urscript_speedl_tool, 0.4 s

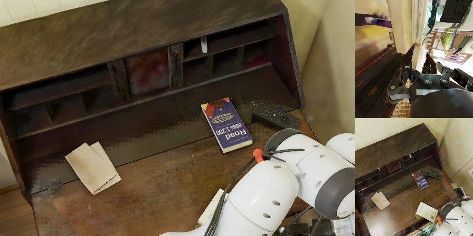R 269 1198 390, -96 27 5, -27 -95 -14, 80. Camera 1198, -1 83 56, 100 1 0

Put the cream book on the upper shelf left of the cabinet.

speedl(in_tool([0.012, -0.043, 0.059, -0.06, -0.06, 0.04]), a=5)
rq_move(23)
